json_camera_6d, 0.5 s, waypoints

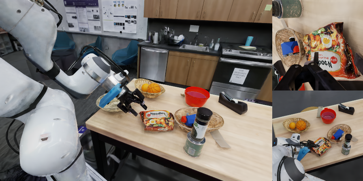R 22 100 673, 70 70 15, -65 54 54, 66. Camera 497, 2 -87 -49
{"arm": {"position": [0.022, 0.100, 0.673], "rotation": [-0.299, 0.469, -0.831, -0.652, 0.536, 0.537], "gripper": 0.066}}

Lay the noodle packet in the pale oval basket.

{"arm": {"position": [0.033, 0.143, 0.684], "rotation": [-0.313, 0.460, -0.831, -0.648, 0.537, 0.541], "gripper": 0.066}}
